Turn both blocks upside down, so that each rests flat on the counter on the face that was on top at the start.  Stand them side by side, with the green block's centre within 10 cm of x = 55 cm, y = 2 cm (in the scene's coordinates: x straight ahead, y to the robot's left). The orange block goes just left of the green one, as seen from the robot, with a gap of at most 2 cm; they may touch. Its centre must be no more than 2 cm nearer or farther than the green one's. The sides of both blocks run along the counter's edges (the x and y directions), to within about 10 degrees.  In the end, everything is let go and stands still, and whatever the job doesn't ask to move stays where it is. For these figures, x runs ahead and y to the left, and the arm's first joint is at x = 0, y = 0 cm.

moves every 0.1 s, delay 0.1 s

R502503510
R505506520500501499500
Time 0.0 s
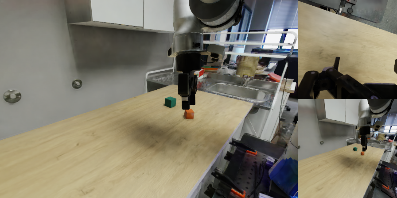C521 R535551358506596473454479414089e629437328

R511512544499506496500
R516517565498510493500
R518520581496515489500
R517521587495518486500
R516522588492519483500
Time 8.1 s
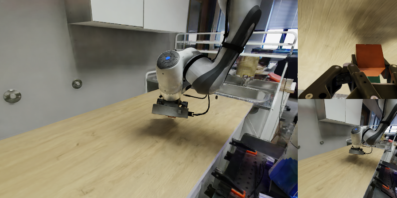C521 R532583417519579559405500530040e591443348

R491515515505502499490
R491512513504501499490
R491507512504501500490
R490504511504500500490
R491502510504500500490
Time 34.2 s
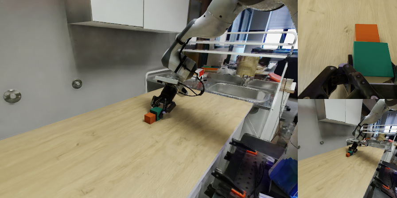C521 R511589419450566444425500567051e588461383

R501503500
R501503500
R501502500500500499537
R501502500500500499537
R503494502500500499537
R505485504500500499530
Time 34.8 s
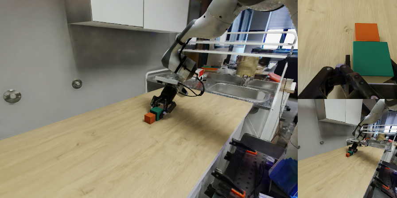C521 R511590419450566444426500567064e588461384

R510465510500500500520
R515448513500499500511
R519439513
R522437511
R519449505499499496500
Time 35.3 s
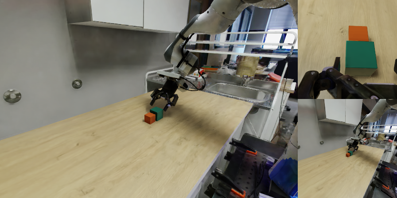C521 R513580426448565445426497567089e591459383

R516461499498499496500
R512475494498499496500
R510484492498499496500
R509489491498499496500
R509489491498499496500
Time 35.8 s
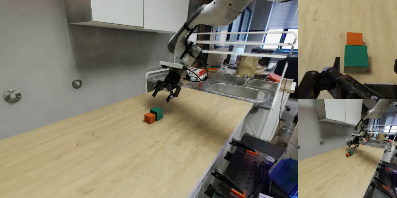C521 R515571429447565445426496567089e594455380

R509489491498499496500
R507490493499499496500
R505491495
R503495496
R502499496
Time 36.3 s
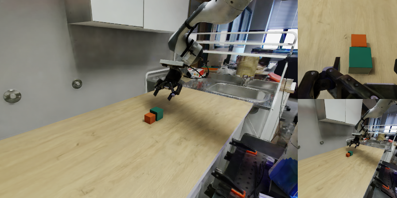C521 R517569427450566444425500566089e595454379

R501502497
R500503498
R499503500
R499502501
R499501502
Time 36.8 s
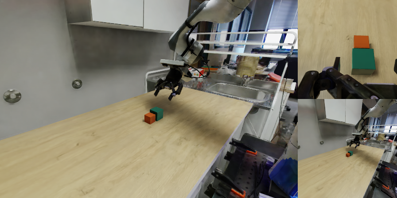C521 R517568426451566443425501566089e595453378

R499501502
R499501502
R499501502
R499501502
R499501502
R499501502
R499501501
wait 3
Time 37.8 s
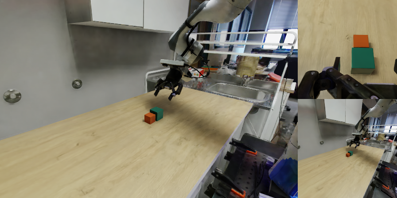C521 R517569426451567444425501566089e595453378

hold
hold
hold
hold
hold
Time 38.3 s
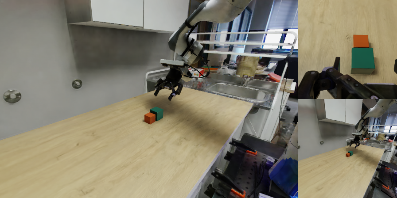C521 R517569426451567444425501566089e595453378

hold
hold
hold
hold
hold
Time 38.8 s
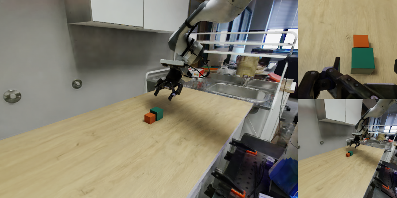C521 R517569426451567444425501566089e595453378

done
